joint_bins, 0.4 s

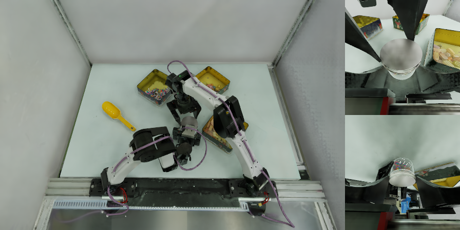R joints 39 139 128 -83 -1 14, 315 -26 74, -6 -3 -100, 44 -90 0, 83. L joints -68 133 42 81 -55 -7, 287 -35 21, 97 -21 -8, -21 -98 -1, 82. Camera -179 13 951, 51 3 -86, 2 -100 -3

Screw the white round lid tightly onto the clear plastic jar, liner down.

120 115 106 139 124 179 193 128 128 128 128 128 128 198
